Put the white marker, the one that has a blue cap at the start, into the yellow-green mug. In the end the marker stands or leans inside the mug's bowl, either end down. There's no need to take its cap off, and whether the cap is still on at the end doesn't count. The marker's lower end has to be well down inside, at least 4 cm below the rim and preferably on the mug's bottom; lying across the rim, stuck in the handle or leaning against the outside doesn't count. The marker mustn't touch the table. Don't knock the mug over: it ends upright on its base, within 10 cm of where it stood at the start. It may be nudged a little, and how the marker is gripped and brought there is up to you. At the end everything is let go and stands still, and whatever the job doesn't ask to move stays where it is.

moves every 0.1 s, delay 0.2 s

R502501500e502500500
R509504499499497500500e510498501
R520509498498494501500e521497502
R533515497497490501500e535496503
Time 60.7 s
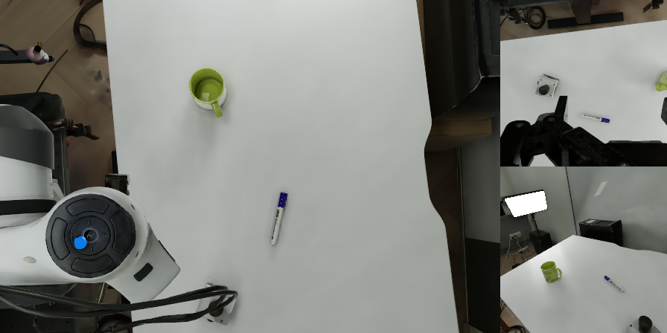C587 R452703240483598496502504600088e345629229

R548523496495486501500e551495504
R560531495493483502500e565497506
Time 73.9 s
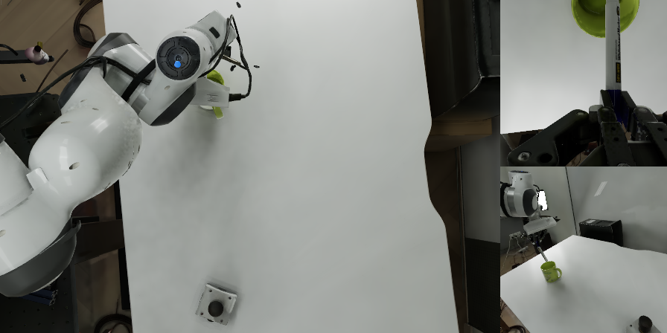C587 R471804335502595531400500508014e424664248

R500498498
R500499498
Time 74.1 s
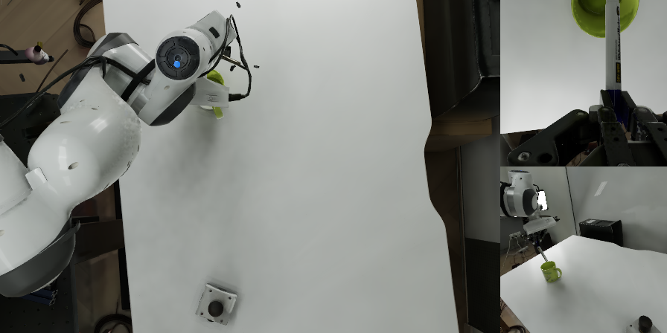C587 R471804335502595531400500508014e424664248

hold
hold
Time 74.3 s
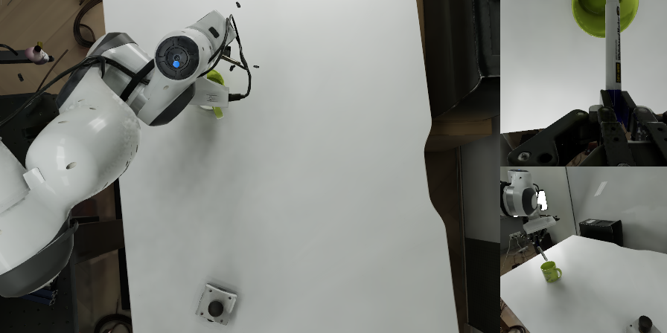C587 R471803335503595531400500508014e424663248

hold
hold
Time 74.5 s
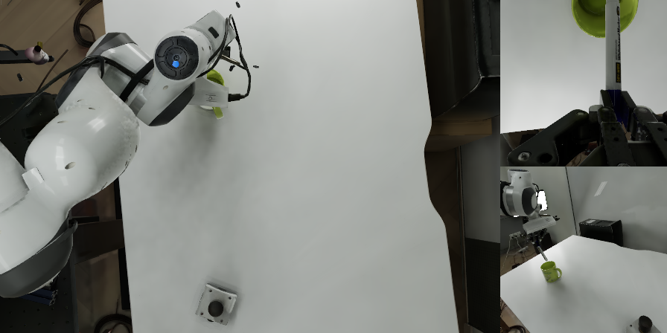C587 R471803334503595531400500508014e424663248

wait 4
R500502500505499500490
R500503499510499500490
R501512497517500499490
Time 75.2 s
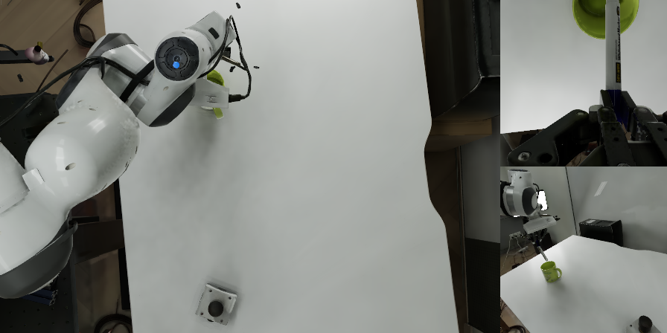C587 R471803334503595531400500508014e424663247

R501522494522501499490
R500536492523501499490
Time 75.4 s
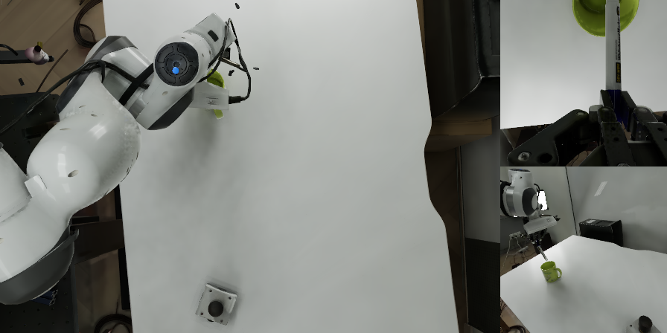C587 R471802334503594535400500507014e425664244

R500544493522500499490
R500540498519500499490
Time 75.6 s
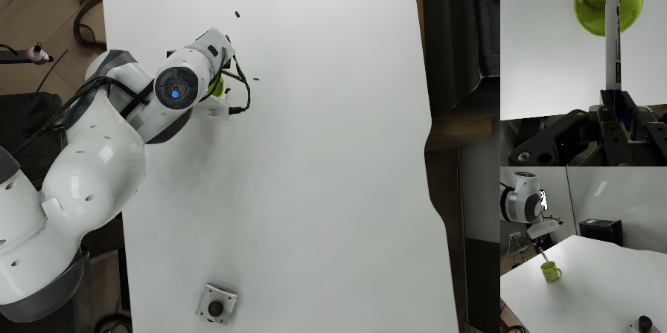C587 R471806330504589545400500507015e429669237

R501536503515500499490
R502530507511500499490
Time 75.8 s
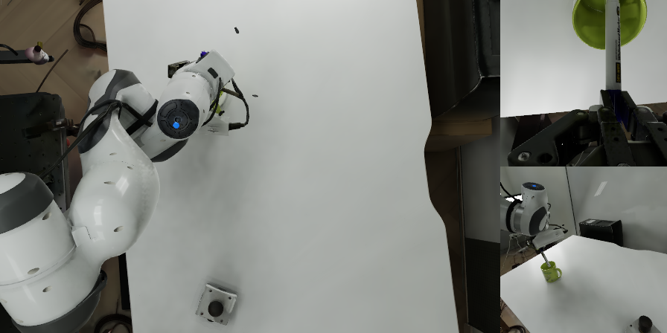C587 R471813327504585553400500507015e434677230

R505525509508500499490
R507520510506500499490
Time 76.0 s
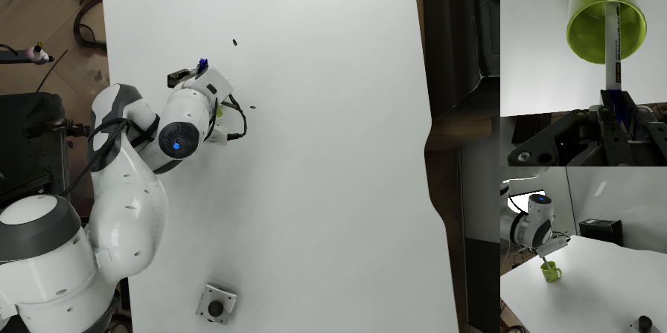C587 R470816326503582556400499507015e436683226

R508517509504500499490
R508515508503500498490
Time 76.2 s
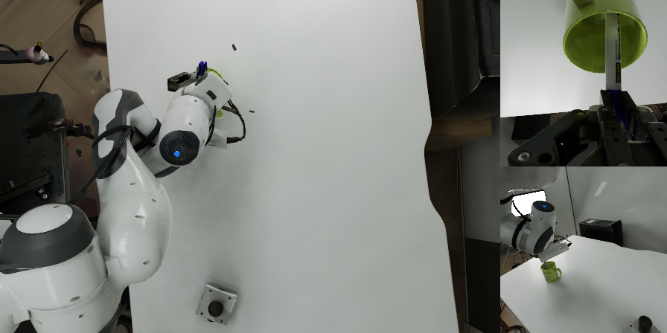C587 R469820326503581559400499507015e438688223

R507515506503500498490
R506515505503500498490
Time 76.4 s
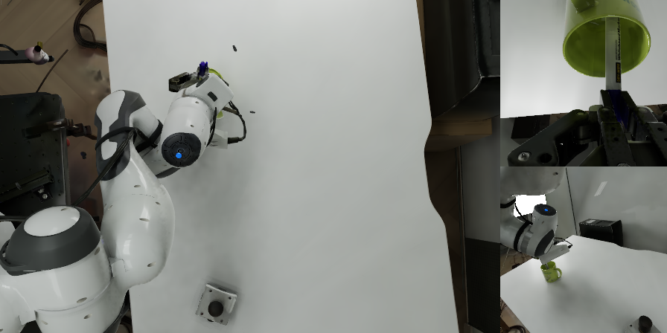C587 R470822327503580560400498507015e438691223

R505515504
R505516502
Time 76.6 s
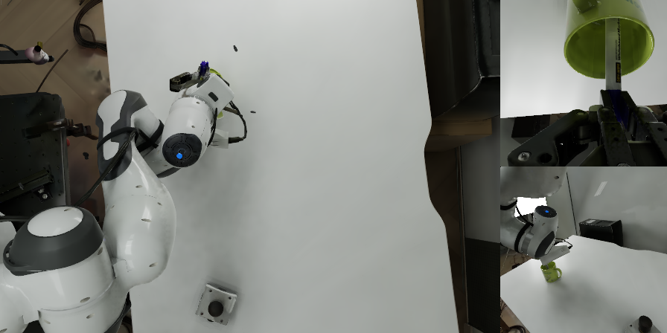C587 R470822327503580560400499507015e438692223

R505517501
R505515501
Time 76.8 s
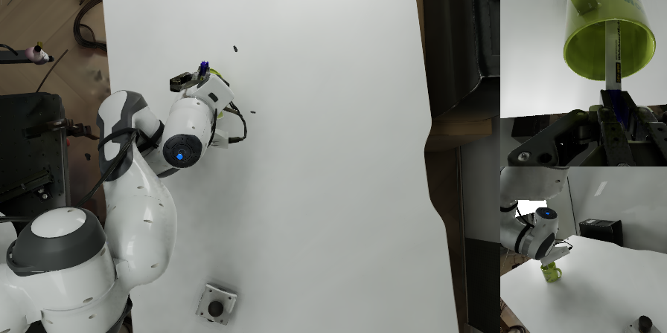C587 R470823327503579561400499507015e439693223

R505512502
R505510503
